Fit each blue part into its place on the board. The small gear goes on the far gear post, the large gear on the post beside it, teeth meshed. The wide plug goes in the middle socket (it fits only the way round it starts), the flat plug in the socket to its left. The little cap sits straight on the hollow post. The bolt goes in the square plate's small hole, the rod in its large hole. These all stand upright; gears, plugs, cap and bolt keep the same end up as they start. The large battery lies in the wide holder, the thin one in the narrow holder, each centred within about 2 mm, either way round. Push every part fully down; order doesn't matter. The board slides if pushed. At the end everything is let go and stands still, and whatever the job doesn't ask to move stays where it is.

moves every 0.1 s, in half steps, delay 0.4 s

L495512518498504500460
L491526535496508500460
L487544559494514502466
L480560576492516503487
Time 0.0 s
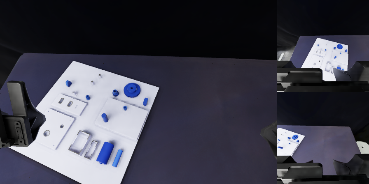C558 R564579276502568573600500497073 L441578284503565576600502494073

L479570592490522505507
L478572604492526505500
L477572614494530504500
L477574616496532504500
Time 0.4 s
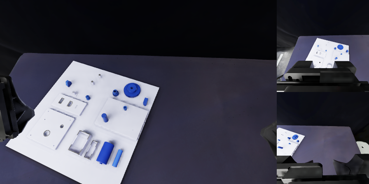C558 R564579276502568573600500497073 L439583291505567574600502491026

L477576614494534502500
L477578614494534502500
L475580612492534503500
L475584606492532505500
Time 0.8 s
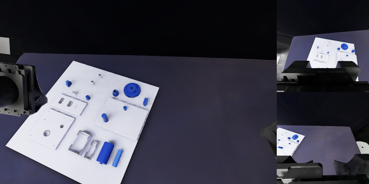C558 R564579276502568573600500497073 L435595307512572568598502480027

L479590590488532503500
L482598570482530503500
L491592533480522500500
L496586502478514498500
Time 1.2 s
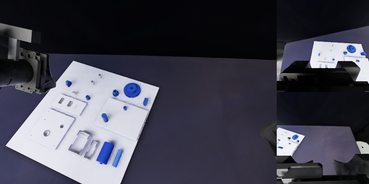C558 R564579276502568573600500497073 L431604325519573565595503468027

L500570480478508498500
L501554482482506497500
L499542486486504497500
L499536486488504497500
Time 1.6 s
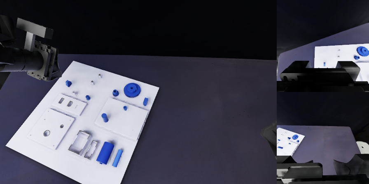C558 R564579276502568573600500497073 L428616339526576560590504457027

L499536486488502497500
L499538486488502499500
L499538486488502499500
L499540486490502499500
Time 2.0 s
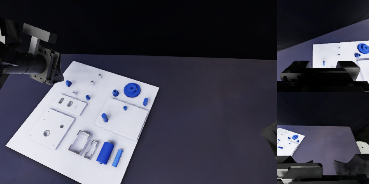C558 R564579276502568573600500497073 L428618339527577558590502456027

L499536486490502499500
L499524488492500499500
L499514490
L500508494
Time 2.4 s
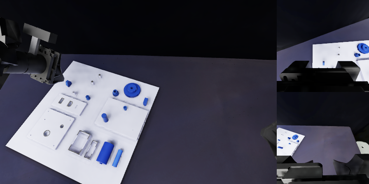C558 R564579276502568573600500497073 L428619339527578557589502455027

hold
hold
hold
L505506508502500500500
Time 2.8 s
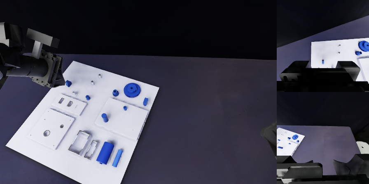C558 R564579276502568573600500497073 L428622337528580554589499455027

L507510515
L512516525504500500500
L515516533506500500500
L513502535510500501500
L513490537512500501500
L515484537512500501500
L515486537512500501500
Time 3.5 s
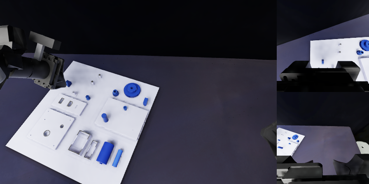C558 R564579276502568573600500497073 L428627337528581551589498455027

L514494529508498501500
L512500521506498500500
L512502519
L510496519506498502500
